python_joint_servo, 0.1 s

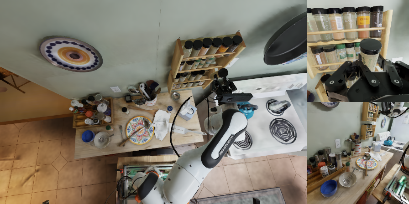R joints -29 -2 -15 -103 100 135 78, 609 -405 597, 100 1 -4, 0 -100 -6, 44. Camera 286 -25 1206, 30 -1 -96, -4 -100 0
arm.servo_j([-0.504, -0.030, -0.261, -1.798, 1.740, 2.355, 1.356])
arm.gripper.move(0.044)

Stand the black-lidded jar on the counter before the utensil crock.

arm.servo_j([-0.476, -0.220, -0.223, -2.083, 1.723, 2.408, 1.251])
arm.gripper.move(0.005)
